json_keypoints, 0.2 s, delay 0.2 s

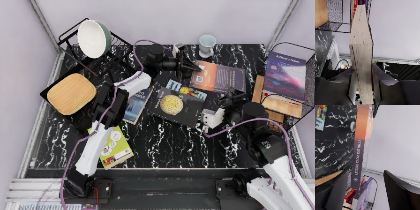R 271 -229 268, 87 35 -34, 35 4 94, 60. L 428 -142 216, -4 -100 0, 15 -1 99, 22. Camera -172 10 975, 50 1 -86, 1 -100 -1
{"right": {"points": [166.1, -271.6, 309.1, 256.5, -230.7, 230.7, 284.6, -227.6, 305.7]}, "left": {"points": [432.9, -21.6, 216.1, 430.8, -141.6, 237.1, 424.5, -141.4, 195.2]}}

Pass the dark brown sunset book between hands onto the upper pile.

{"right": {"points": [172.4, -273.8, 308.1, 270.4, -223.2, 246.0, 286.5, -221.6, 324.6]}, "left": {"points": [439.1, -13.9, 247.2, 427.0, -132.9, 261.5, 423.3, -133.2, 241.9]}}
